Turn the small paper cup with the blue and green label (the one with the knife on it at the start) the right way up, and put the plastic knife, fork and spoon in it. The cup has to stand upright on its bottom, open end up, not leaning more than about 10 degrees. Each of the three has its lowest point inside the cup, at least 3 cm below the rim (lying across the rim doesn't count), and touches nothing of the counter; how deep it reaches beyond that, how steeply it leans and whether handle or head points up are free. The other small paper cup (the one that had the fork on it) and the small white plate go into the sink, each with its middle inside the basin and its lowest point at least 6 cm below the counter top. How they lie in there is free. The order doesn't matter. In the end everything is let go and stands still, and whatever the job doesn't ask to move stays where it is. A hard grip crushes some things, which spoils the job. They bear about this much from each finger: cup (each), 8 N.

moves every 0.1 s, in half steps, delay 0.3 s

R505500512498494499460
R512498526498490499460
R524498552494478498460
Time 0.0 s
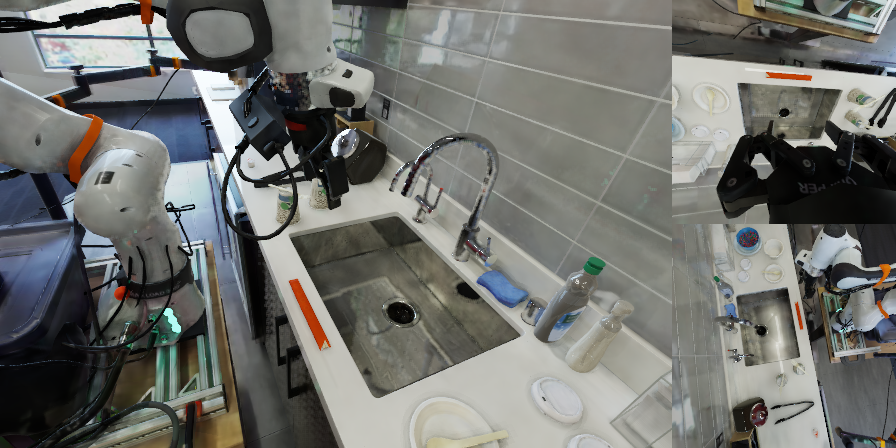C535 R504572377515597518453491588088e374506359

R537496574493468496464
R543492575493468496473
R550490579493466496483
R553488582495464497491
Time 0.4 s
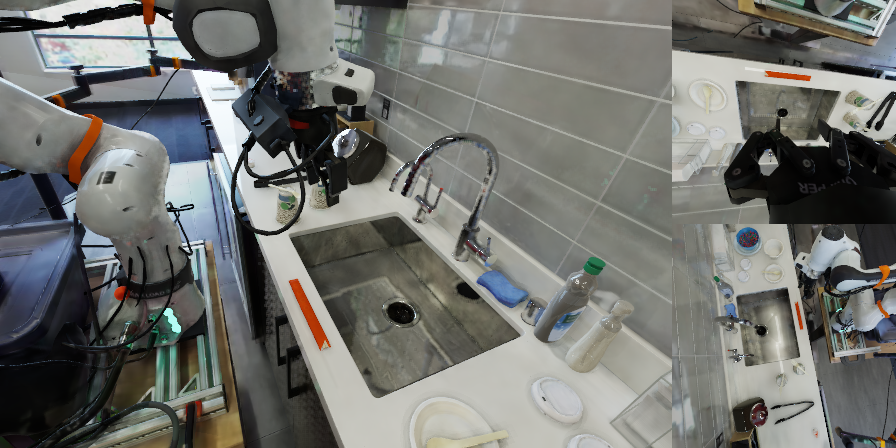C535 R505573381514597517448492585063e375505358

R553488582495464497500
R556488589495462497500
R557488591494462498500
R556488589494464498500
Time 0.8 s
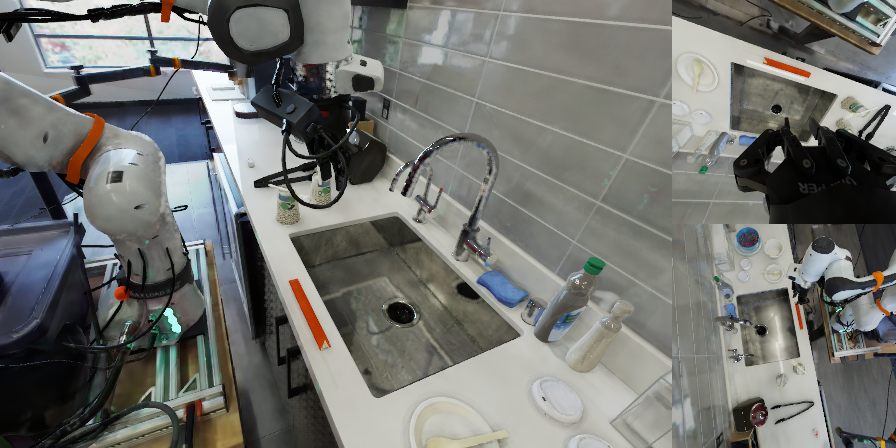C535 R509572392513598515435497576041e383501356

R548488593494462498500
R543490598495460497500
R534490591495462497500
R517490593497462497500
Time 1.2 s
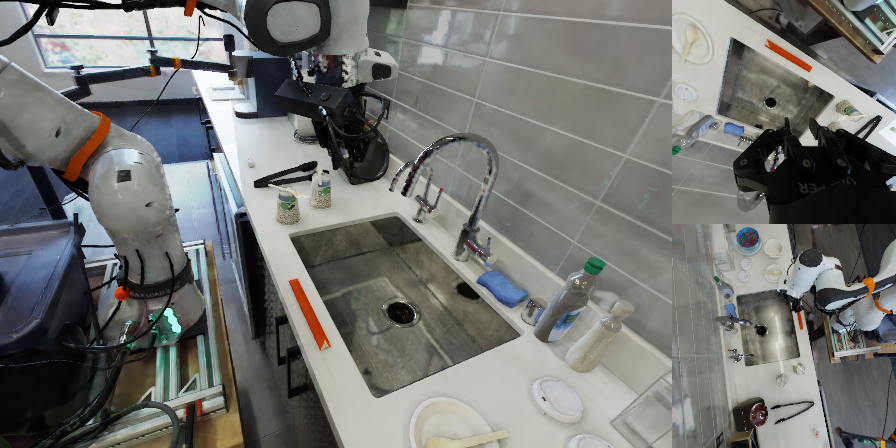C535 R515572404512598514422501562041e393496357

R502490596496462499500
R493490591498464499500
R484490593498462499500
R480492594496462499500
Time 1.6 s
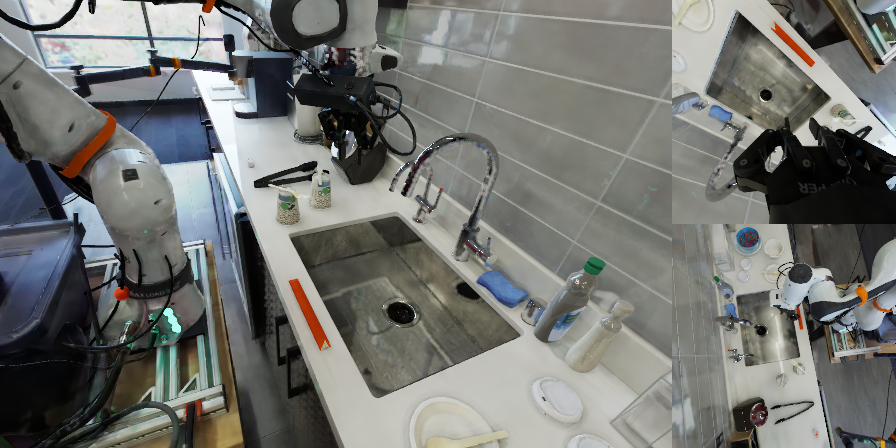C535 R518572417510599512412504547041e402492359

R478492592496462499500
R475492595496462499500
R473492596498462499500
R474492592498462501500
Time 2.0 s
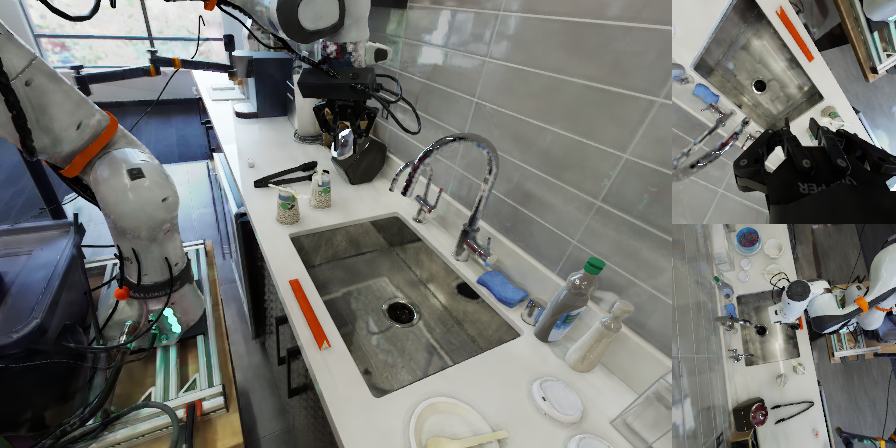C535 R515571429509599510405506529041e406491361

R474492594498462501500
R473492596496462501500
R474492592496462501500
R471494596495462503500
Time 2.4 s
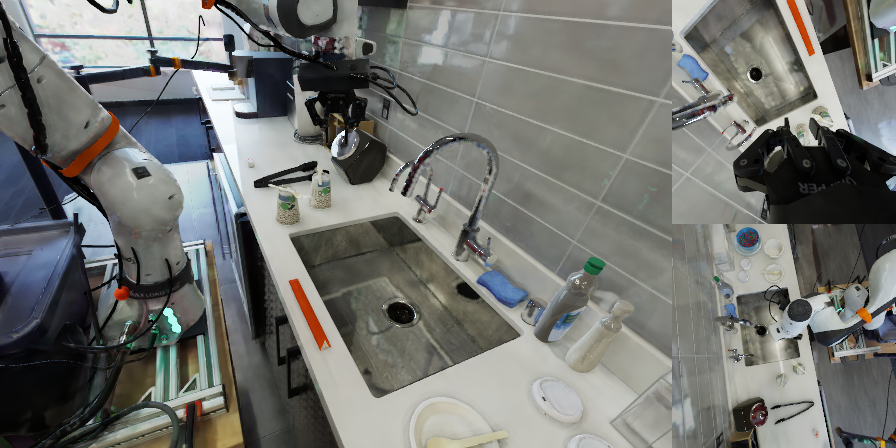C535 R510571442509599509401508511041e410490363

R469496595495460503500
R471496589495462503500
R463512579495460503500
R454526573495458505500
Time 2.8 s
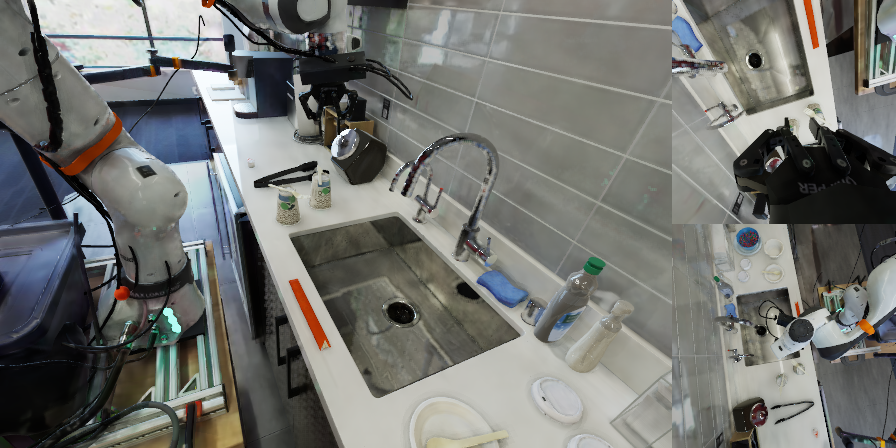C535 R505572455508599508401509492040e414489367

R458528557497464505500
R454540548497464503500
R452550541499464504500
R451556537501464502500
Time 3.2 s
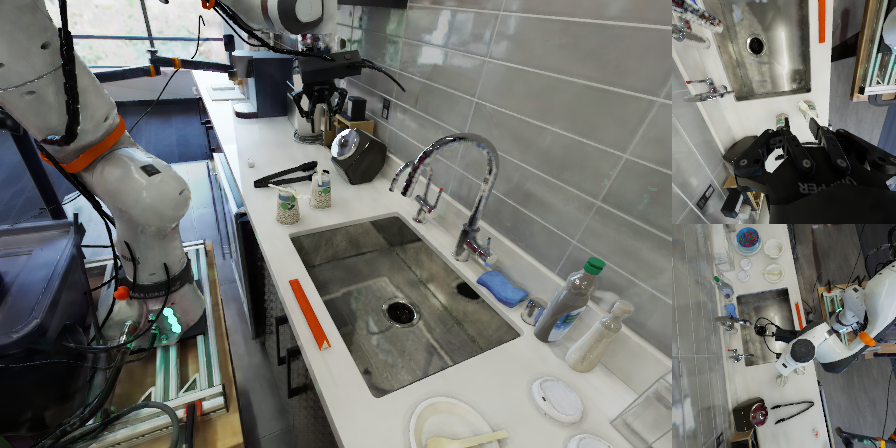C535 R499575466507600506404508473040e418488372

R445564535501462502500
R442568534501462502500
R442566533501462502500
R440566532501462502500
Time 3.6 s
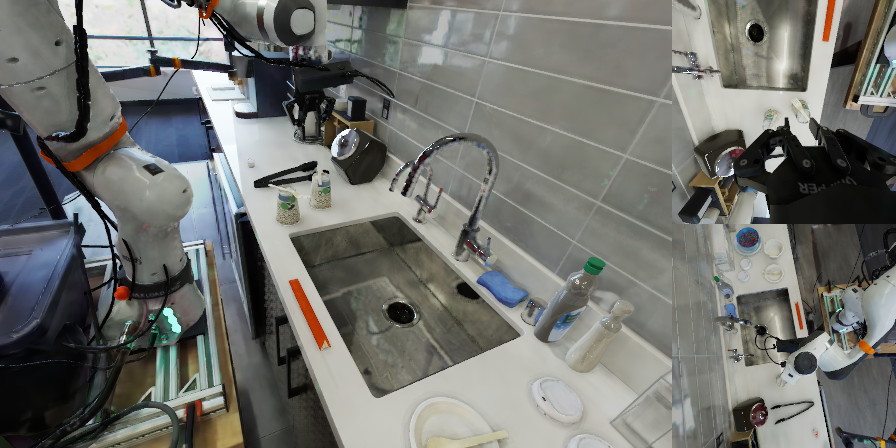C535 R492582471504600503410505456040e420488375

R440568534501462502500
R442564533501462502500
R440566532501462502500
R440568534501462502500
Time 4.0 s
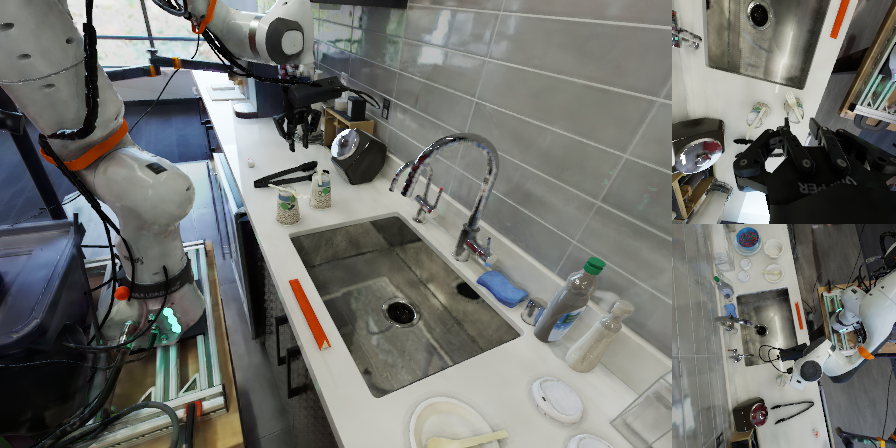C535 R484593475503600502420503440040e422487377

R442566533501464502500
R446560532501466504500
R454552527501470504500
R462542525503474503500
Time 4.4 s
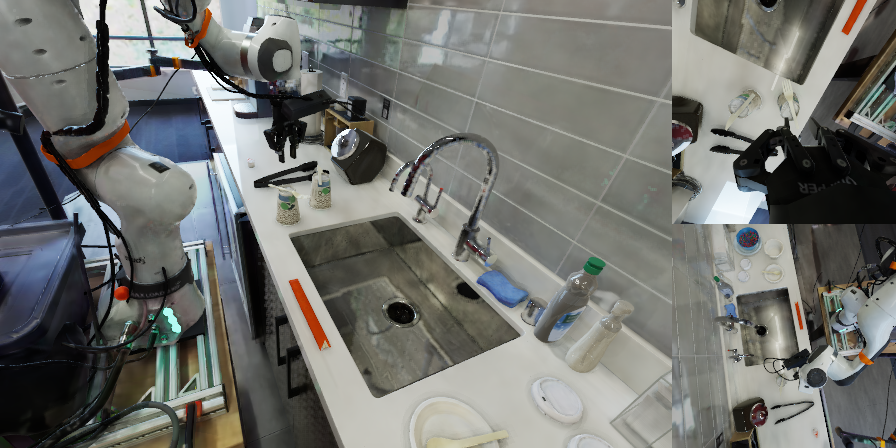C535 R475603478502600500433502426040e423487381

R469534523503480503500
R472526520503484503500
R477520517503486503500
R479516517503488503500
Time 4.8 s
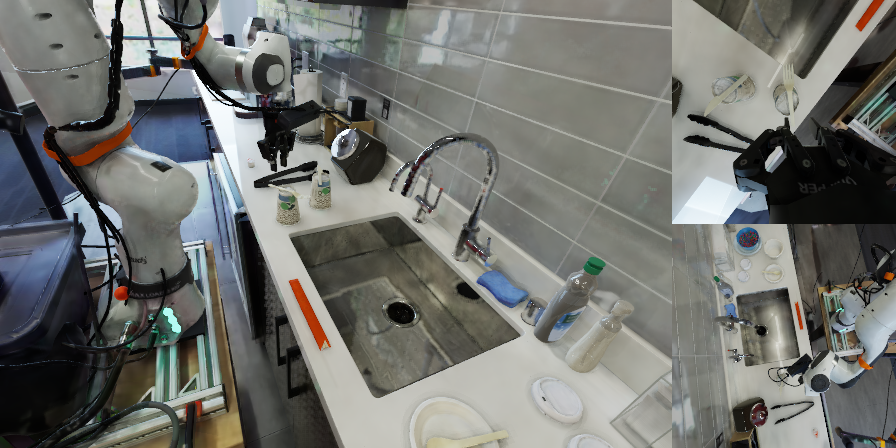C535 R469611481501600499445500417040e425488386

R481516516506490502500
R481514516506490502500
R482514514504490501500
R482512514503492503500
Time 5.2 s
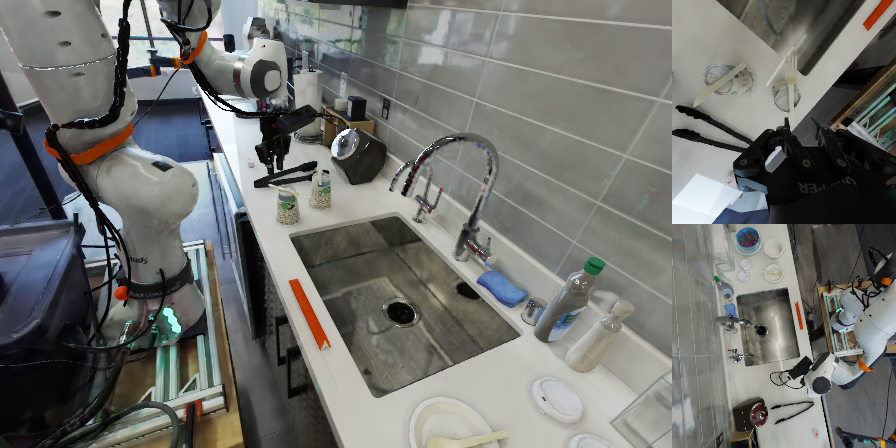C535 R466614482501600498450499413040e426488389

R486508513503494503500
R491504512506496502500
R493502511506496502500
R495500511506498502500
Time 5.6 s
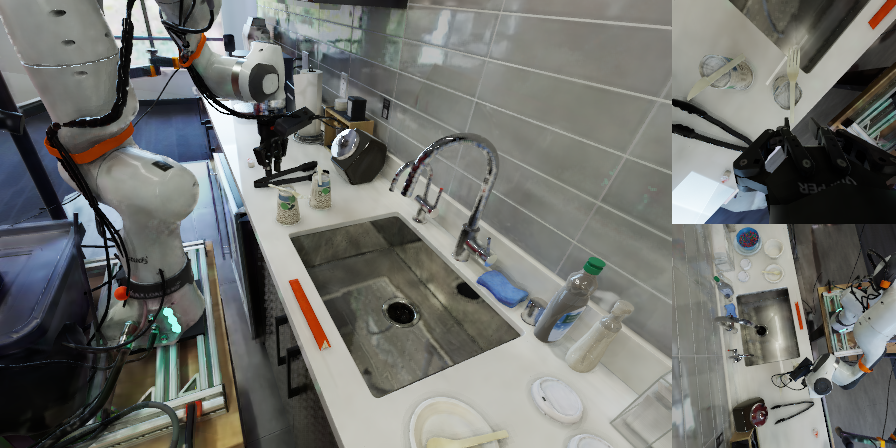C535 R464616483501600498453498412040e426488390

R494500509
R494500509
R494500507
R495500505
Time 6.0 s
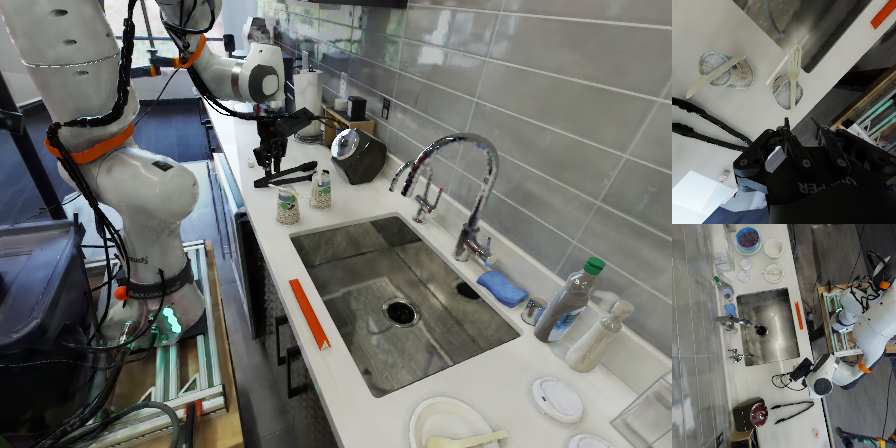C535 R464617483501600498454499411040e426488390

hold
hold
hold
hold
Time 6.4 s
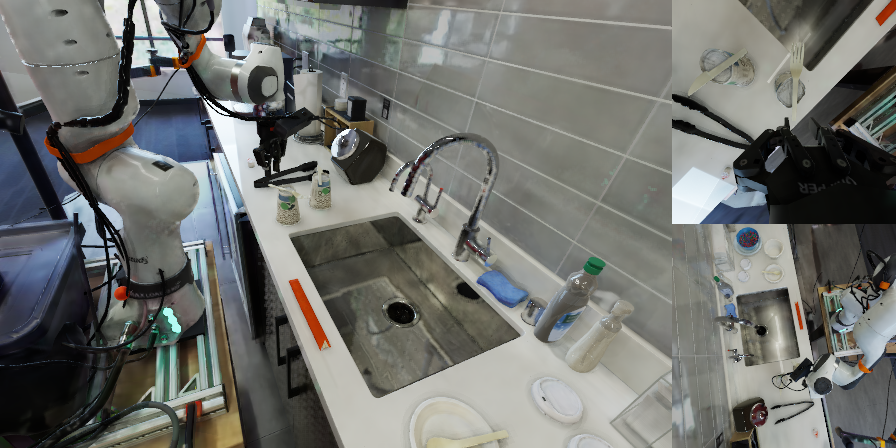C535 R463617484500600500455500411040e426488390

hold
R500508500
R501516502
R501532502
R501542504
R501544504
R503540505
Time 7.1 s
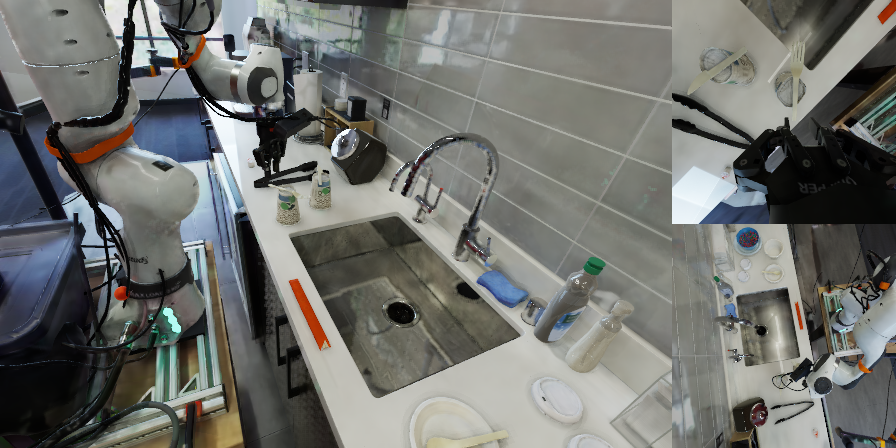C535 R463618485500600501455501411040e427488391

R503528505
R503522503
R503520503
R503520503
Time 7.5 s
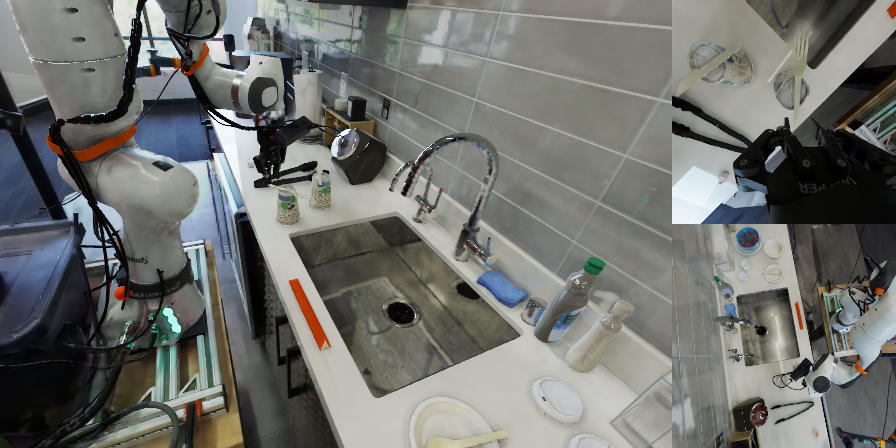C535 R463623485500600501455500411040e428489394

R504522501
R504518501
R504516501
R504512501
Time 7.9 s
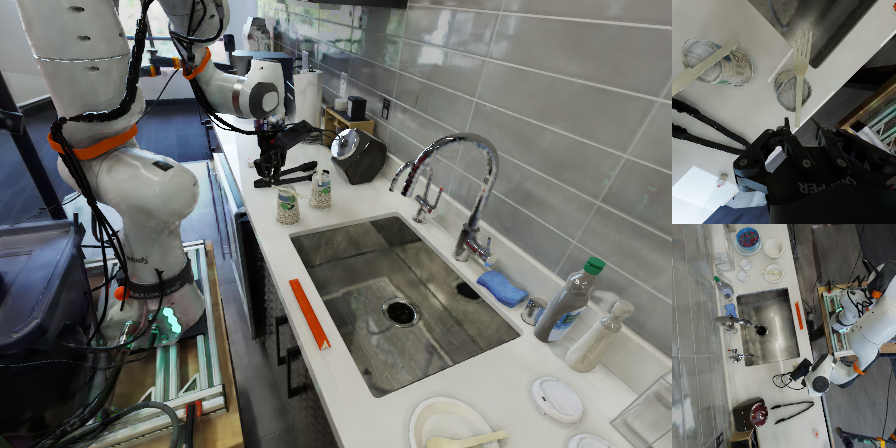C535 R463626485500600501455500411040e429490396

R504510501
R504506501
R504504501
R504504501
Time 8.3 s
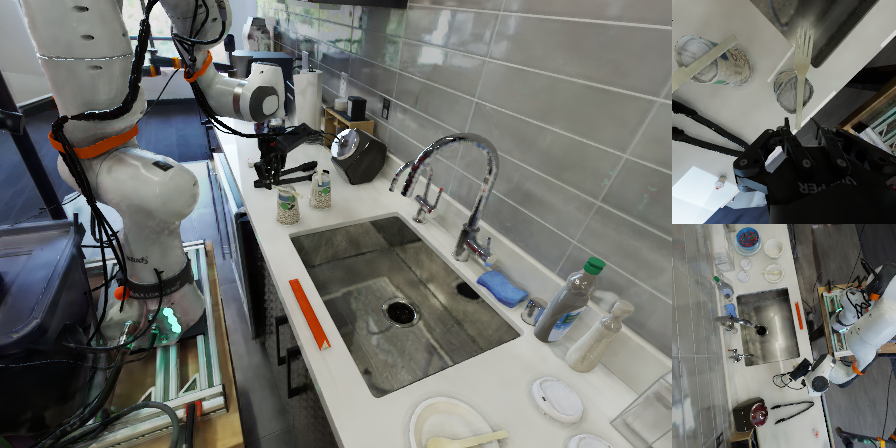C535 R463628485500600501455500411040e430490398

R504504501498500499460
R504502501498500499460
R504502501498500499463
R504500501498500499472
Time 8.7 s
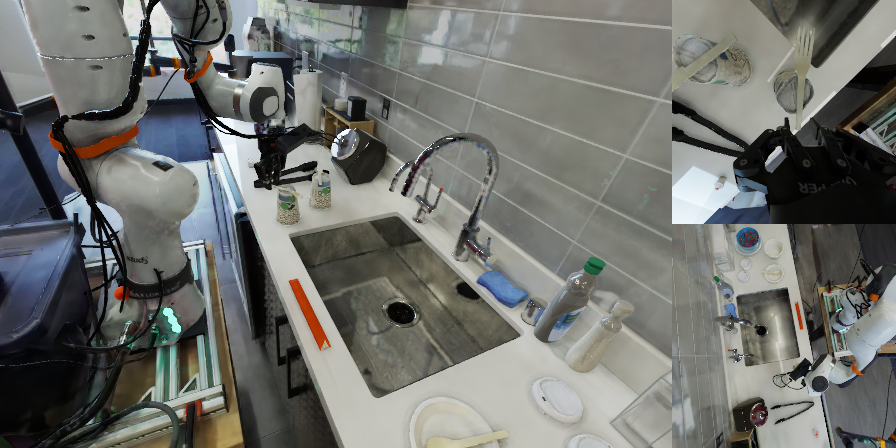C535 R463628485500600501455500411039e430490398

R504500501498500499482
R506498502498500499491
R504498501498500499492
R504498499498500499492
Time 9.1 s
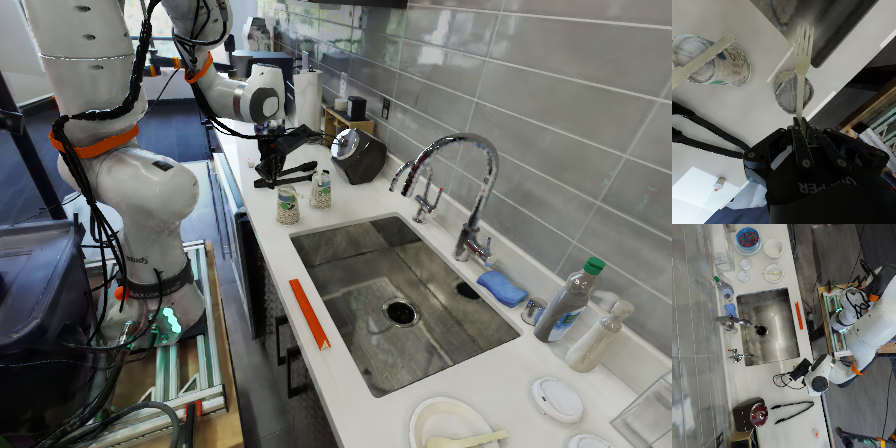C535 R463629485499600500455500411010e430490399

R502498499498500499492
R503500497
R501500496
R499500496
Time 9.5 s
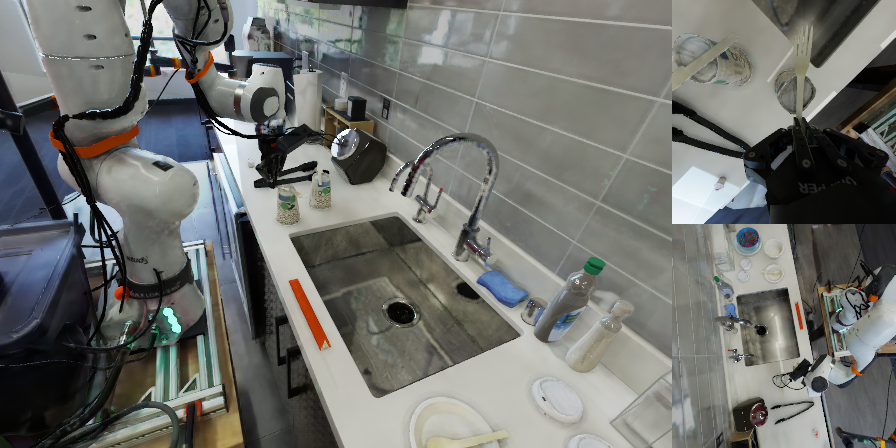C535 R463629486500600500455500411009e430490399

hold
hold
hold
hold
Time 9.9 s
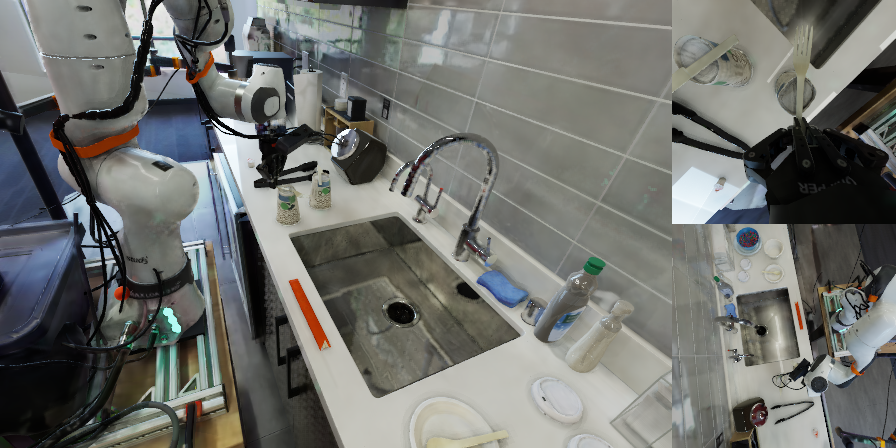C535 R463629485500600500455500411009e430490399

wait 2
R500486500
R502474501
R504452524502506499492
R507434545502512499492
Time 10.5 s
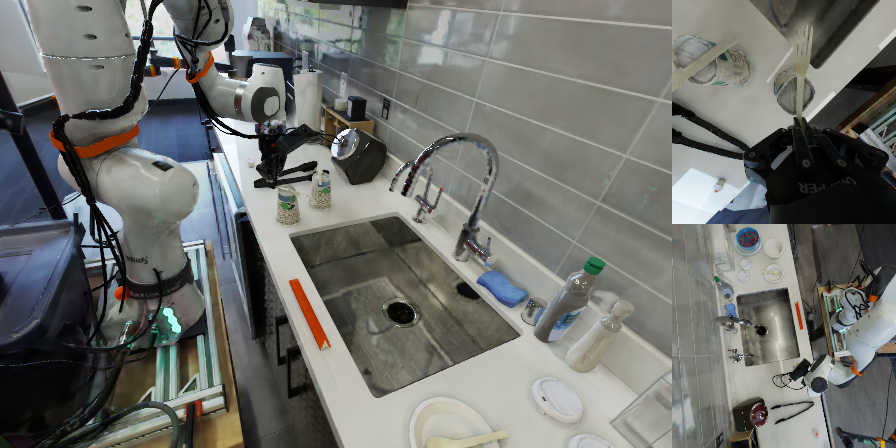C535 R463629485500600499455499411009e430490399

R511442569502518499492
R513456586502520501492
R515476595500522500492
R511496575500516500492
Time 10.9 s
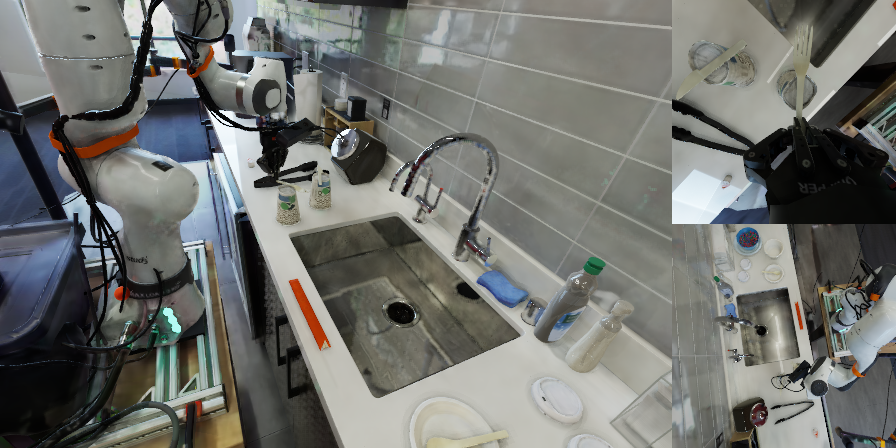C535 R464624489500600499451499413009e430490399

R512516580498518501492
R511526584498520501492
R512528590498522501492
R509550585499522502492
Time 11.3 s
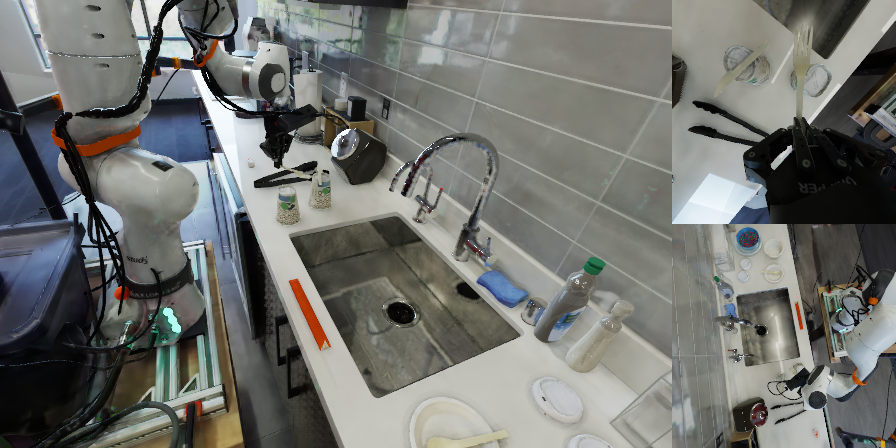C535 R466618500501600501443501418009e432492403

R508572574500524500492
R504584563500522500492
R504596557501522498492
R505600553502522499492
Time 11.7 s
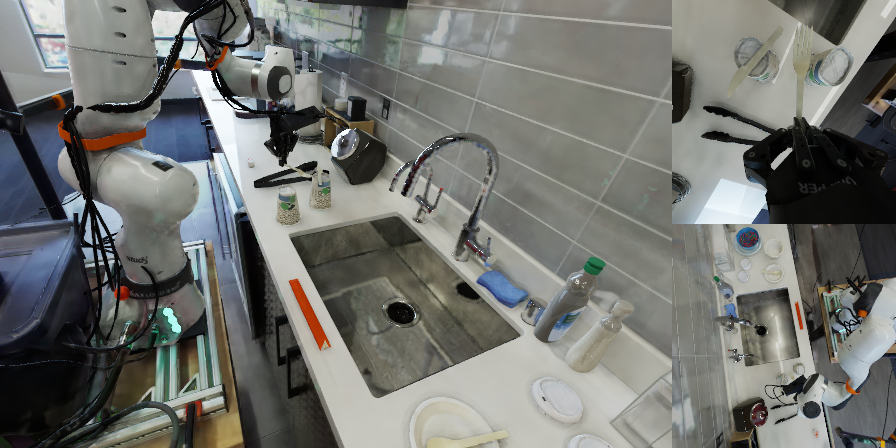C535 R468622510500600500433500425009e436496413

R506600549505520497492
R508578541505516497492
R508568533505512497492
R507558529505508497492
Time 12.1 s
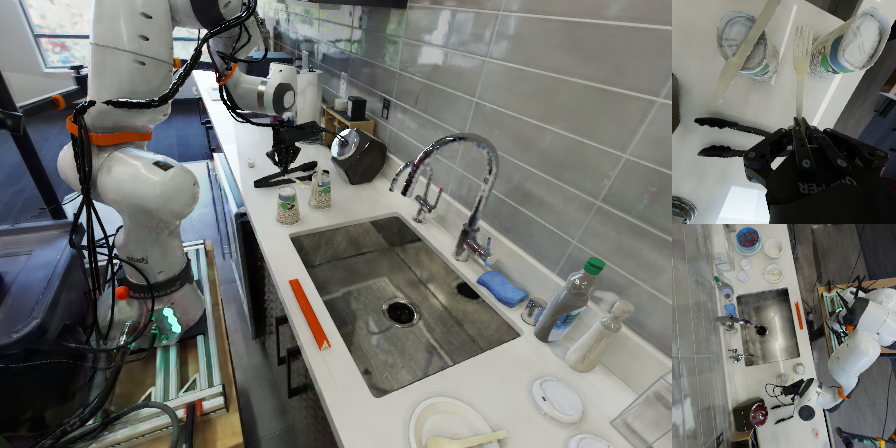C535 R468635516499600498425498434009e440503423

R508552527505506495492
R506546524505504495492
R505540522503504495492
R506528518503502495492
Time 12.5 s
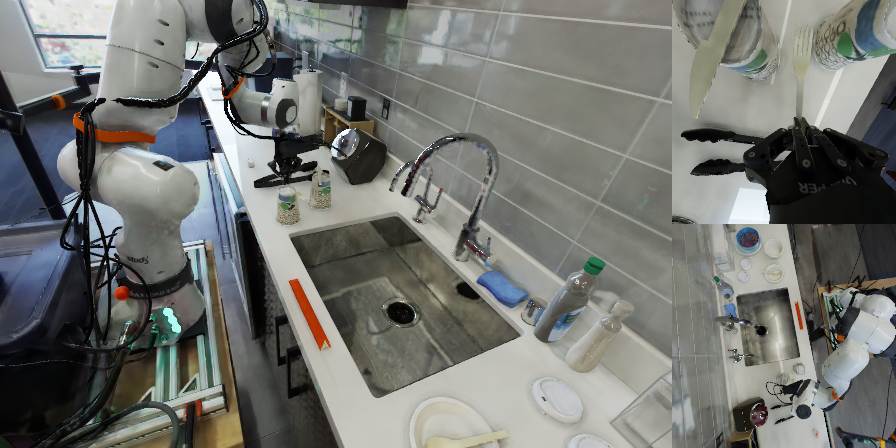C535 R468645519498600498421497439009e442508429

R506524516503500495492
R506522516505500495492
R507522514505500495492
R505524512505500495492
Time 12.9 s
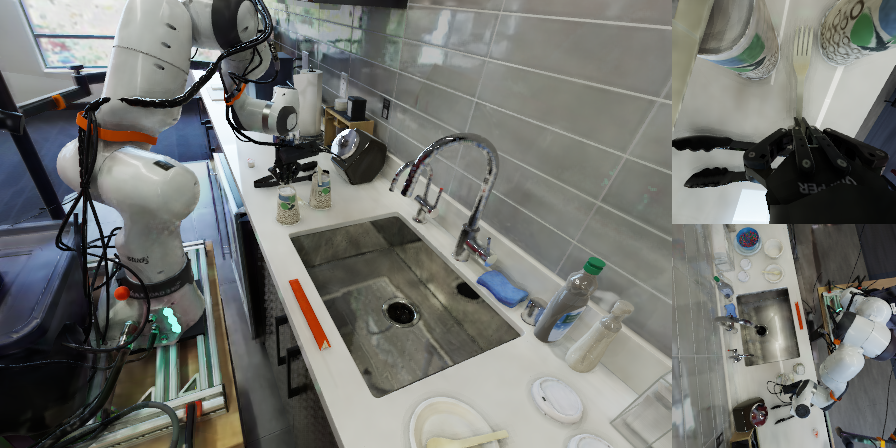C535 R468650520498600497419497441009e443511432

R505522512505498495492
R505520512505498495492
R505518512505498495492
R505514512503498495492
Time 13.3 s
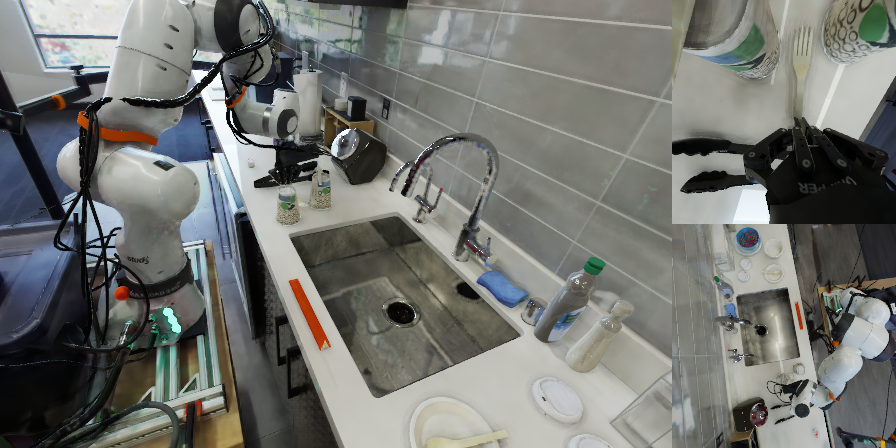C535 R469652520498600498419497441009e444513433

R505510512503498495492
R507506512503498495492
R505506512505500495492
R506506510503500495524
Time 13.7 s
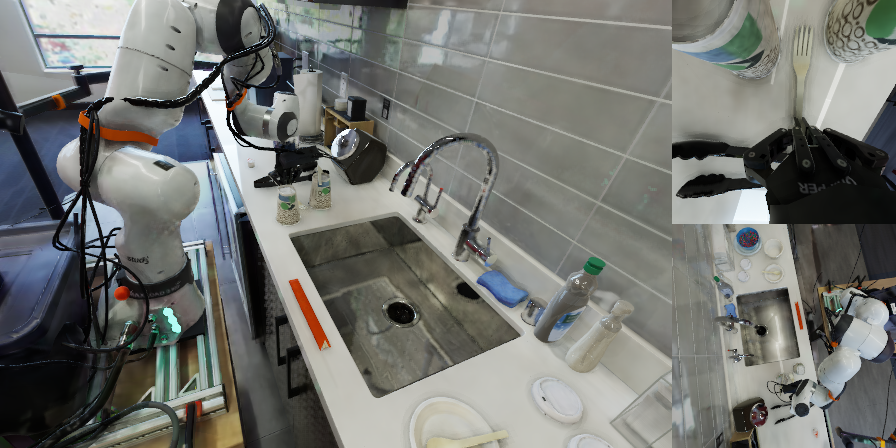C535 R468654520498600498419497441009e444513434

R504506509503500495524
R500504506503500497523
R499502504502500499514
R500500500500500500505
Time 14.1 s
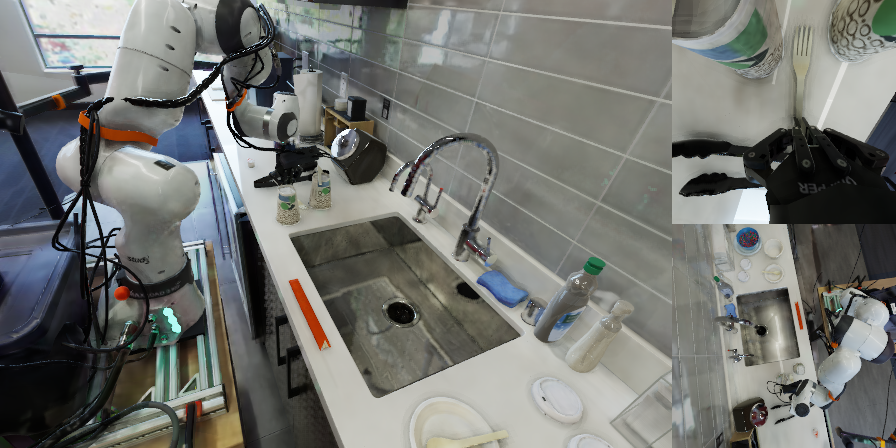C535 R469655521499600499419499441014e444514435

hold
hold
hold
hold
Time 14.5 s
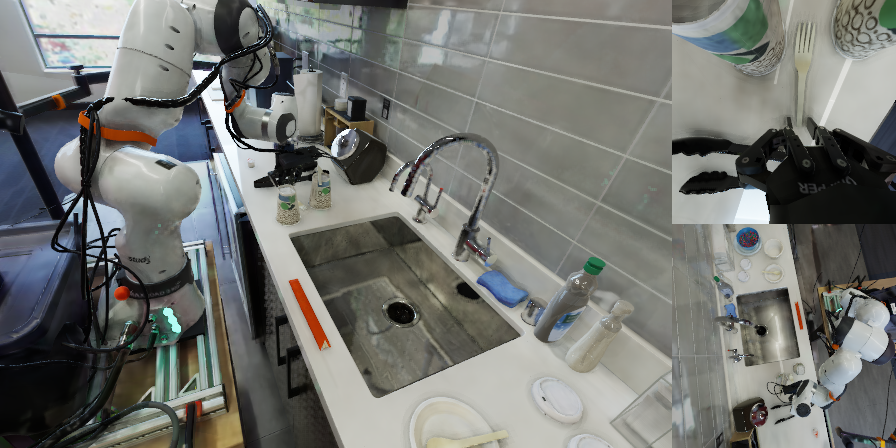C535 R469655522500600500419500441033e443514436

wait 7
R499486498
R499474498
R501444490498502499500
R501414480496504499500
R503400447490514497540
R507398415486524496540
